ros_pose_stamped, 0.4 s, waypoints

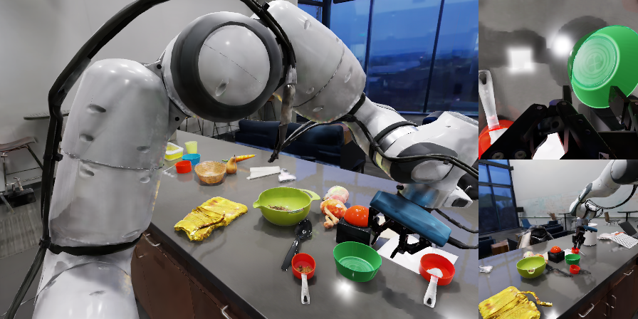R 585 -184 104, 4 31 -95, 2 95 31, 45. Camera -34 -334 537, 66 68 -32, 71 -71 -6
pose: {position: {x: 0.5848, y: -0.1844, z: 0.1037}, orientation: {x: 0.014, y: 0.988, z: 0.155, w: 0.016}}
gripper: {position: 0.0448}

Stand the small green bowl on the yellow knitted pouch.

pose: {position: {x: 0.5771, y: -0.1837, z: 0.0424}, orientation: {x: 0.021, y: 0.986, z: 0.164, w: 0.003}}
gripper: {position: 0.0453}
